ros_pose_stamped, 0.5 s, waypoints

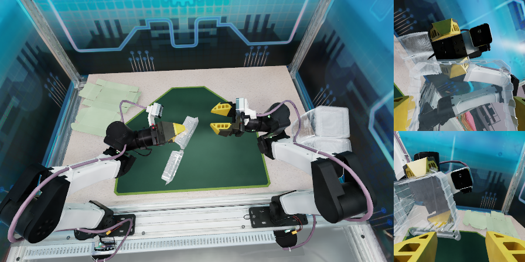R 254 -82 276, 10 99 10, 97 -12 21, 42. L 221 16 268, 11 -98 14, -46 8 88, 83. Camera -136 -6 824, 53 -3 -85, -6 -100 0
right_pose: {position: {x: 0.2541, y: -0.0822, z: 0.2760}, orientation: {x: -0.448, y: -0.499, z: -0.599, w: 0.437}}
right_gripper: {position: 0.0421}
left_pose: {position: {x: 0.2209, y: 0.0164, z: 0.2682}, orientation: {x: 0.644, y: -0.118, z: 0.215, w: 0.724}}
left_gripper: {position: 0.0827}

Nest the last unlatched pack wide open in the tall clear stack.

right_pose: {position: {x: 0.2609, y: -0.0612, z: 0.2841}, orientation: {x: -0.434, y: -0.493, z: -0.609, w: 0.445}}
right_gripper: {position: 0.0416}
left_pose: {position: {x: 0.2317, y: 0.0161, z: 0.2909}, orientation: {x: 0.648, y: 0.010, z: 0.139, w: 0.749}}
left_gripper: {position: 0.0685}
